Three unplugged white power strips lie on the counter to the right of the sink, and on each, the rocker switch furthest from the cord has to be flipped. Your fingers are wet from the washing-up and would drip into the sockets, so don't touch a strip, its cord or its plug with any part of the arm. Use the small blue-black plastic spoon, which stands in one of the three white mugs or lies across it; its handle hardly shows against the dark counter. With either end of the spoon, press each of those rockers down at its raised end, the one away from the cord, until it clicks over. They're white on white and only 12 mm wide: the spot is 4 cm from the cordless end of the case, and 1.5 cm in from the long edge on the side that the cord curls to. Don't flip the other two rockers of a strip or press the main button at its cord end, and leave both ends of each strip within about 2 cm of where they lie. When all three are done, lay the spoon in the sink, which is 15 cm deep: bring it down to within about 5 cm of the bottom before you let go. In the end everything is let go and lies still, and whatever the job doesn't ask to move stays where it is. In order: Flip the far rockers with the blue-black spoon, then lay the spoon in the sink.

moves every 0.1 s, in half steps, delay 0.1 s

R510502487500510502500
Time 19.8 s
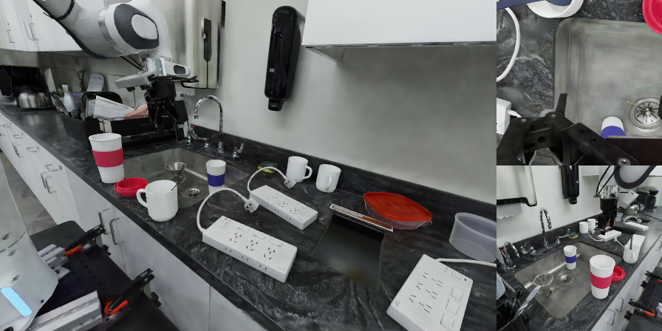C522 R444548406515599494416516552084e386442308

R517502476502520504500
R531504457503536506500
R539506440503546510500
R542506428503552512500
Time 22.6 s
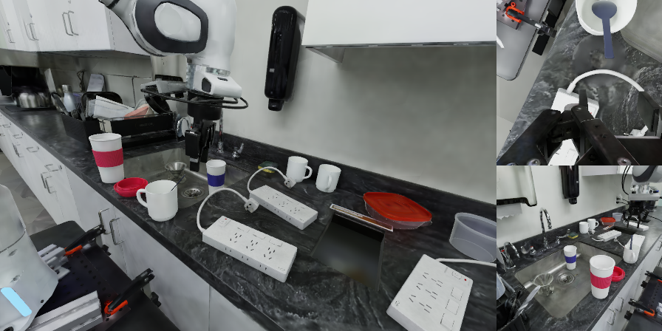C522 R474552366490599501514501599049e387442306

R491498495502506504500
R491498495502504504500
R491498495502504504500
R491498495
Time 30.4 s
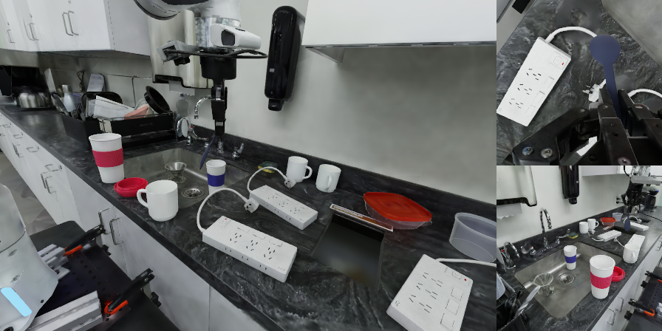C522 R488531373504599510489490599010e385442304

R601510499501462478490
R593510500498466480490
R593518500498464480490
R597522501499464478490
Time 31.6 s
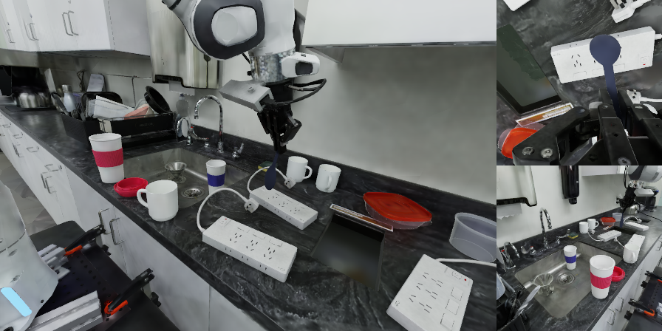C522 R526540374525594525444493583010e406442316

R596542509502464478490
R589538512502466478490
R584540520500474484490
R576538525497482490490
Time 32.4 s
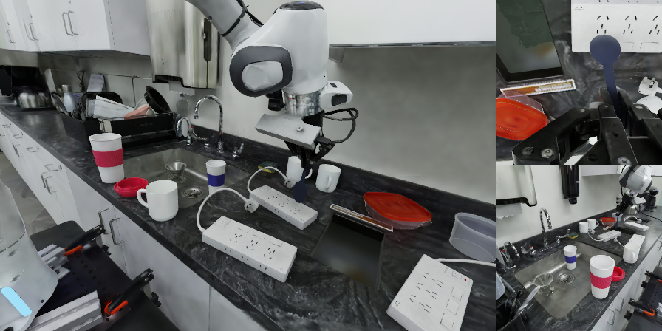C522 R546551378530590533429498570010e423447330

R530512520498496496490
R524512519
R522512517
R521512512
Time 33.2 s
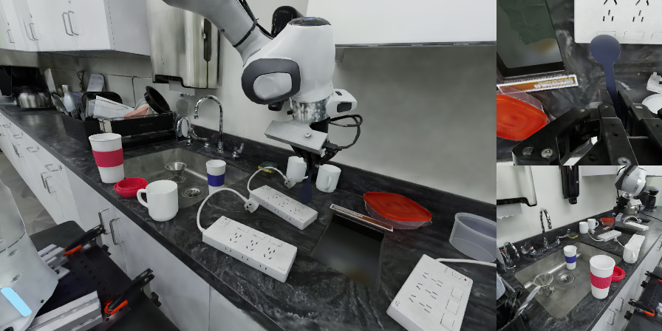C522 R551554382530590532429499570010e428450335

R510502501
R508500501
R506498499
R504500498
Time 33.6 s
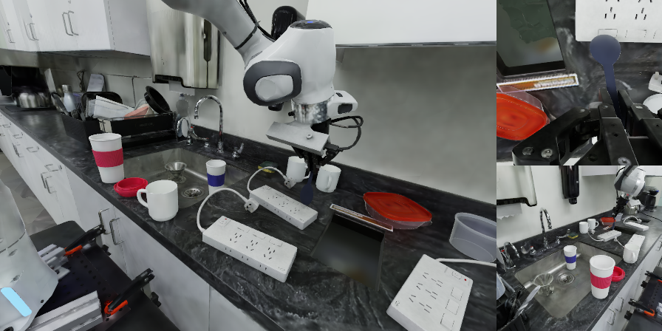C522 R552555383530590532429499570010e429451336

hold
hold
hold
hold
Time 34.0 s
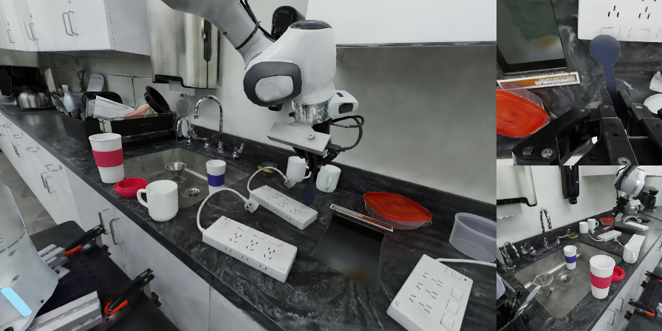C522 R553555382531589532428500569010e429451336

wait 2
R500502502
R500506502
R500510504
R500514504
R500512502
R500508500
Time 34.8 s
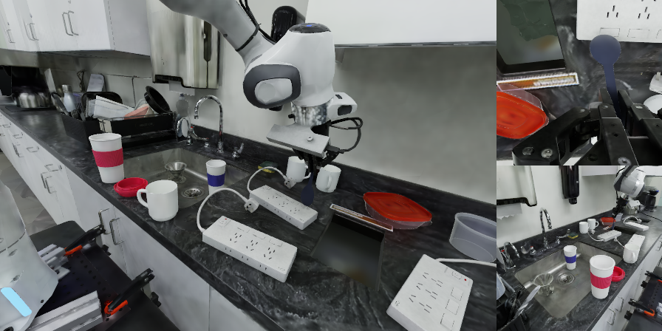C522 R553556383531589532428500569010e429451336

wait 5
R498500502
R496506500
R496510498
R495516493
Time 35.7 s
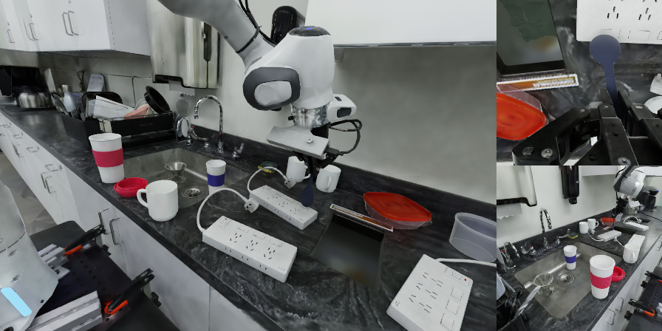C522 R553557383531589532428500569010e430452336

R493520491
R493520491
R491520493
R491520493
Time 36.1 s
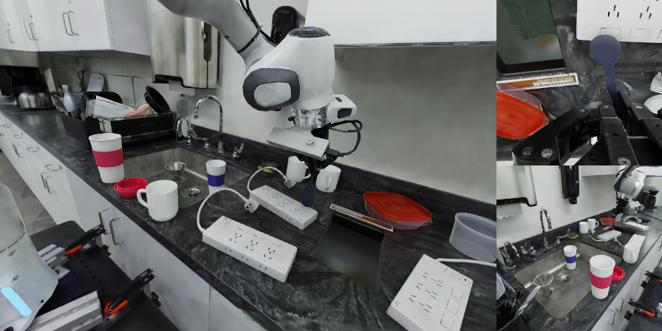C522 R553557383531589533428500569010e430452336

R491520493
R491518493
R491516493
R489516493
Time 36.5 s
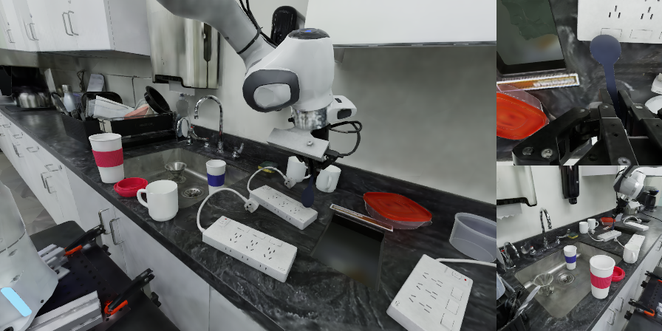C522 R553558383532589533428500569010e430452336

R489516493
R489516493
R489516495
R489516495
R489516495
R489516495
R489516495
R489516495
R483498488
R476480481
R454458459
R435436436
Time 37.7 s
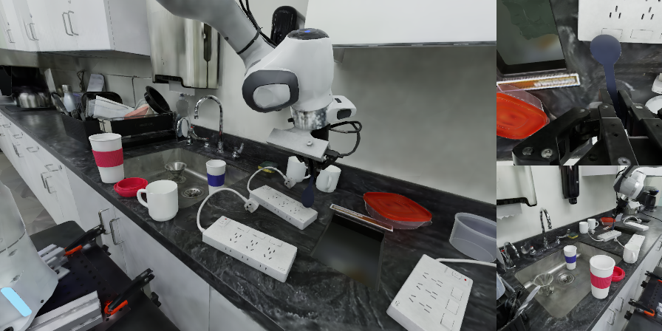C522 R553558382532589533428501569010e429451336

R422424423
R415418420
R414428426
R416442424504488504490
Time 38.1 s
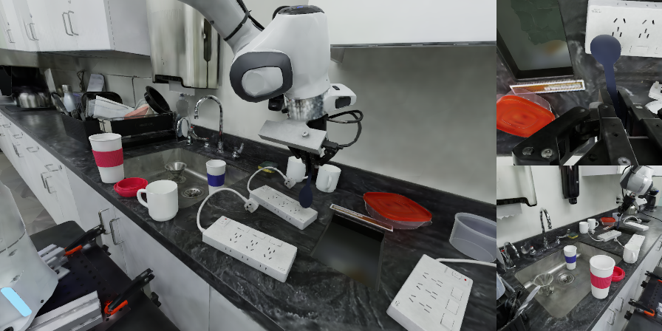C522 R547551373533589531428503569010e422447328

R421452419503478506490
R431460420502472504490
R438464412502468502490
R439466413502464502490
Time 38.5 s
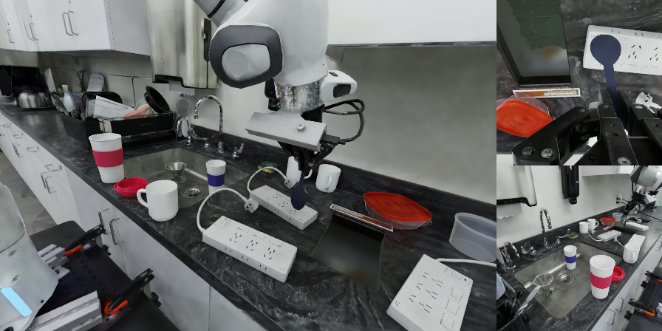C522 R539546361530589535422502563010e414443319

R445470421504466502490
R448486428504470500490
R455502438504474500490
R458510449504478500490
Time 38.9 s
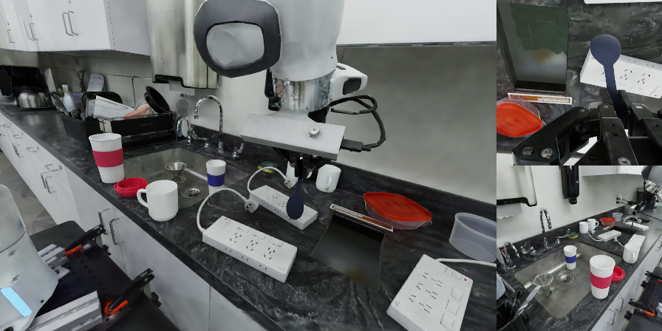C522 R534545350525589538414502551010e409442313

R467518468506486503490
R474518481506492503490
R481514492506494503490
R487512494506496503490
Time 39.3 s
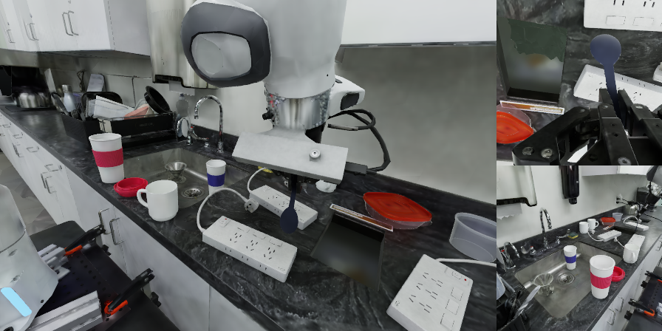C522 R529550343522589540410503544010e408442312

R495508493
R499508494
R501508494
R501508494
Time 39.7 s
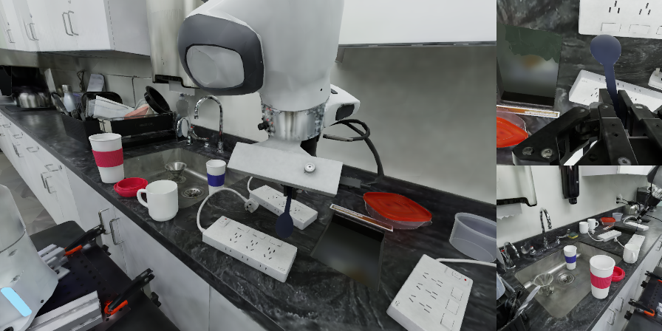C522 R528553343521589541410501543010e409442312

R503508494
R503502494
R505496494
R506492497
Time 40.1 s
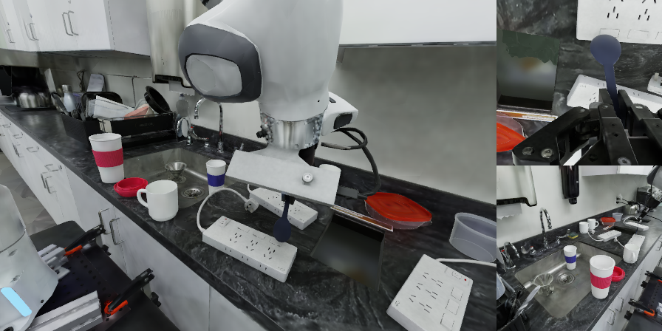C522 R527556342520589541409501542010e410442313

R506490499
R506488499
R506488499
R506488503
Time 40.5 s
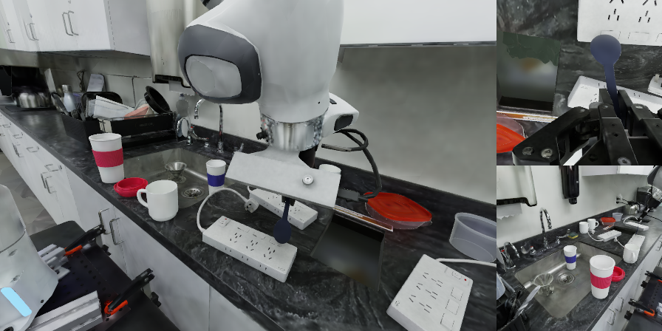C522 R527556341520589541410501543010e410442313

R506488505
R504490504
R502492504
R500496502
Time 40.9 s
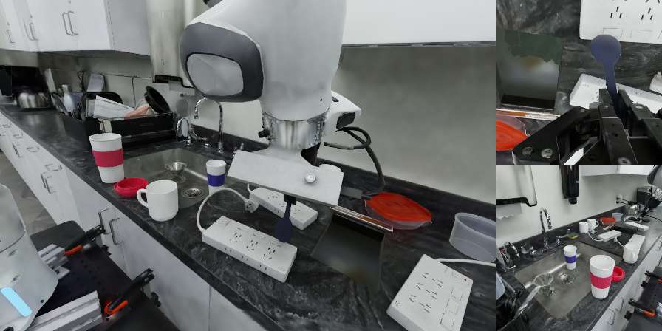C522 R528555341521589542410501543010e410442312

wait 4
R496504502
R494506503
R492512503
R489516505
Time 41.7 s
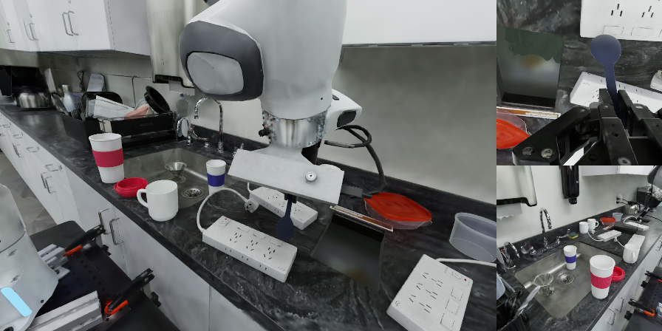C522 R528555342521588542410501543010e410442312

R490516503
R492516501
R494514499
R494512497
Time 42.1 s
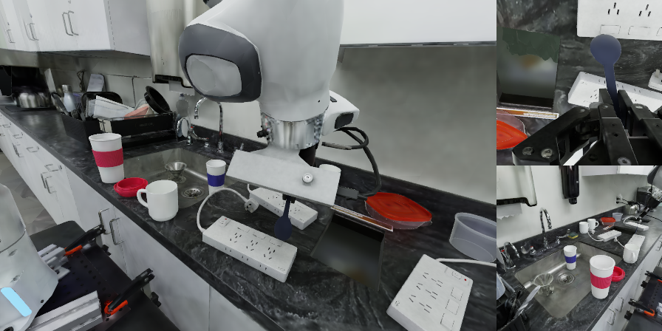C522 R528555342521588543410500543010e410442312

R496512498
R496512498
R496510498
R498508498
R500504498
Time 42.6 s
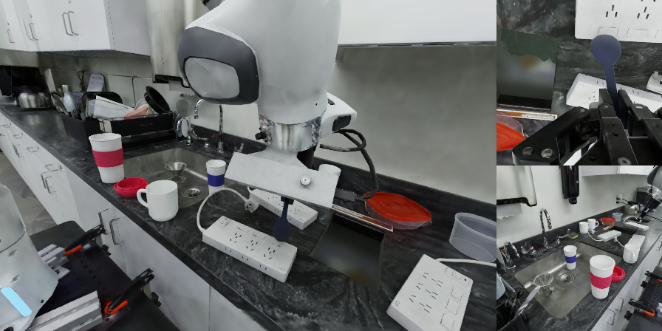C522 R527556342520588543409500543010e410442312

hold
hold
hold
hold
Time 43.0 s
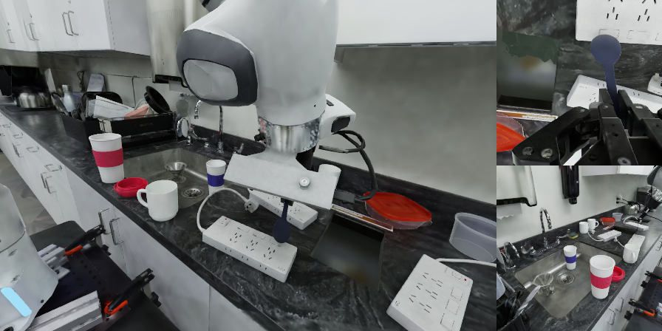C522 R527557342521588542410501543010e410442312

hold
R502504500
R502506500
R502512498
R500516498
R498518496
R495522493
R495522493
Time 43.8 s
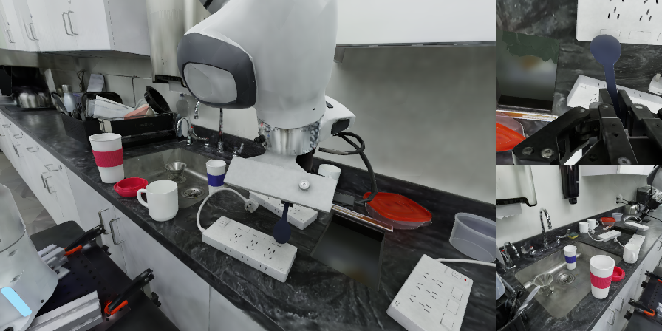C522 R527557342521588543410501543010e411442313

R495518493
R495518493
R495518493
R495518493
R495518493
R495518493
R495518493
R495518493
R495518493
R495518493
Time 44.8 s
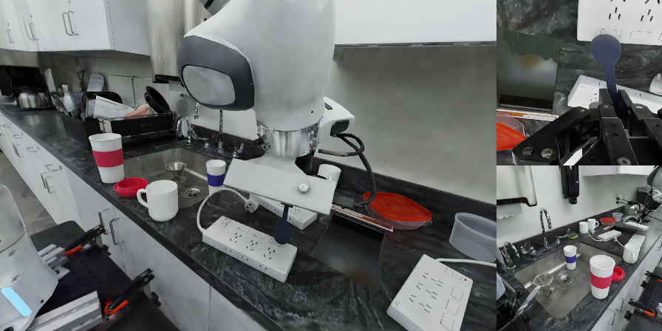C522 R527558342522588543410501543010e411442313

R495518493
R495518493
R495494493
R495470493
R497434492
R501400490
R524388481500512502490
R544390469504524502490
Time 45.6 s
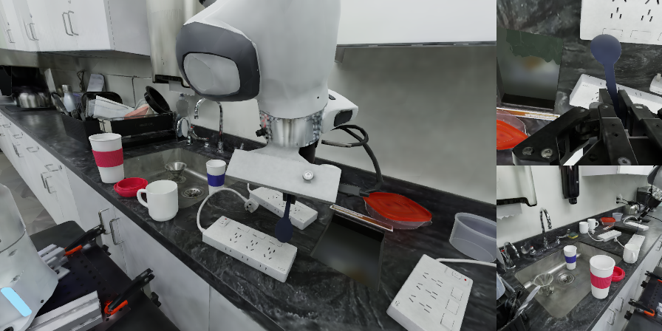C522 R528553341522589541410503543010e409442311

R536420470502522502490
R546450463502526504490
R557470458499530506490
R564480455499532506490
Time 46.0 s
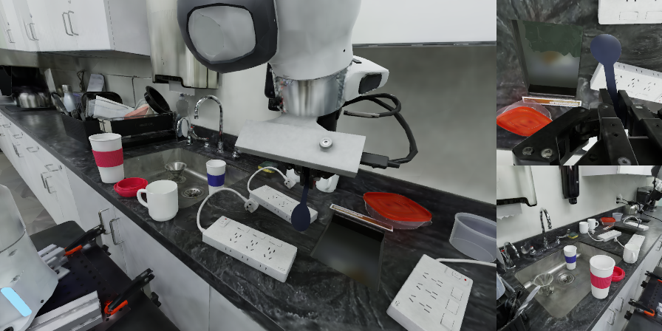C522 R534543337528587540415503553010e407442310

R580486449497536506490
R593490446498538504490
R592490450500536504490
R596490449500538502490
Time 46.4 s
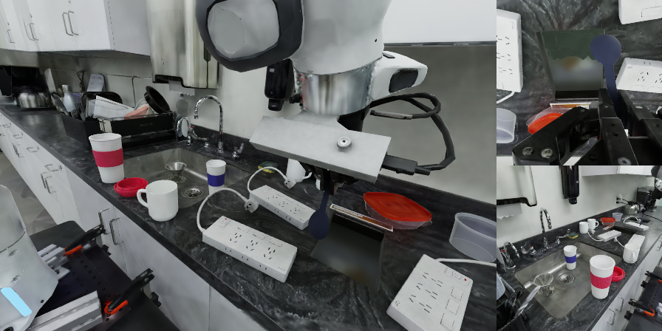C522 R543543331532588535424502565010e412443313

R601488447500540502490
R596486451500538502490
R598486449500540502490
R601486447500540500490
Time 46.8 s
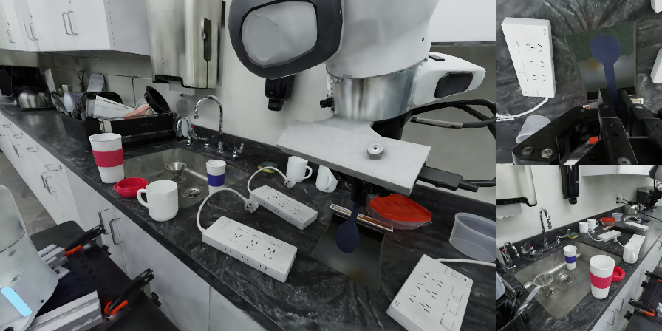C522 R554543324537588528437502577010e420445318

R596486451500538500490
R598488451500538500490
R600488449500540502490
R596488453500538500490
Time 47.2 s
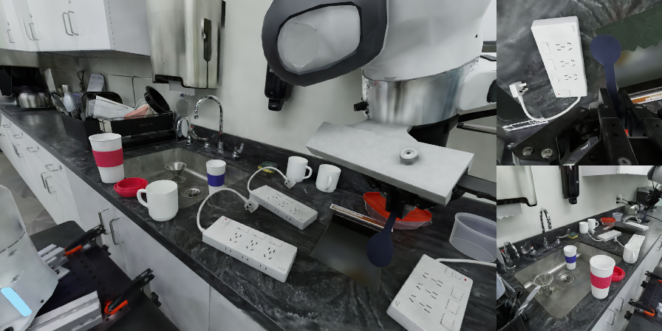C522 R565543317542588521451502587010e428448322

R600488449500540500490
R603490447502542500490
R594490452502538500490
R590506456502532500490
